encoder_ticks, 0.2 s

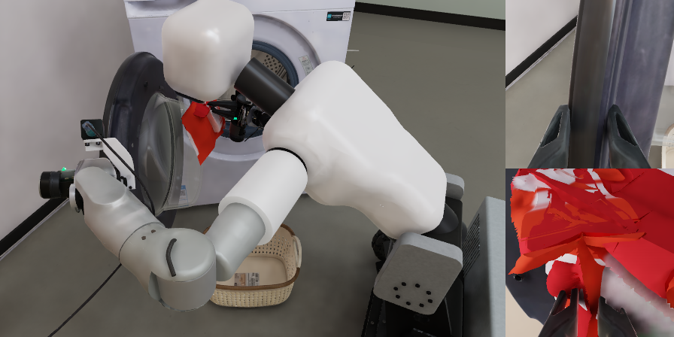R joints -58 -46 29 -40 126 -5 -27, 293 -109 549, 90 39 21, 19 8 -98, 9. L joints 13 95 70 -14 -89 -33 19, 306 226 613, 62 -71 -32, -77 -63 -9, 18. Camera -149 579 1028, 32 -69 -65, -91 -42 0
1390,1527,2378,1590,3483,1995,1736,9,2194,3125,2840,1887,1037,1676,2262,18

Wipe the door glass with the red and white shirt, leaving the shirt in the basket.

1396,1521,2376,1604,3482,2013,1747,0,2194,3125,2840,1887,1037,1676,2262,13
